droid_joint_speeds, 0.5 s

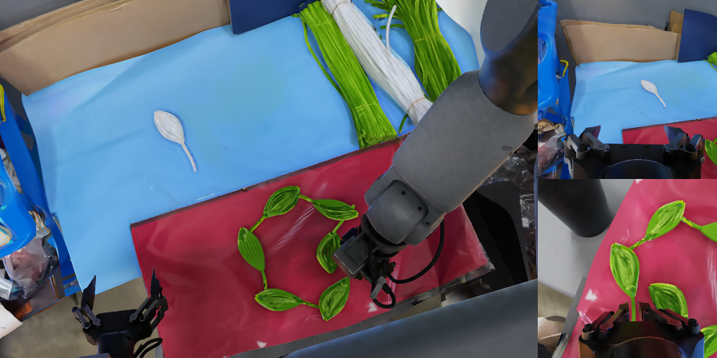R joints 26 68 -134 106 44 -13 -1, 202 -158 38, -15 15 -98, 89 44 -7, 13. L joints 114 -72 -26 -123 -13 14 -3, 286 194 162, 79 -15 -59, -15 -99 4, 88. Camera 123 14 1188, 23 -7 -97, -28 -96 0

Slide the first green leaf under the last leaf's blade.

[0.22, 0.11, 0.02, 0.04, 0.03, -0.07, -0.20, 0.84, 0.00, 0.00, 0.00, 0.00, 0.00, 0.00, 0.00, 0.00]
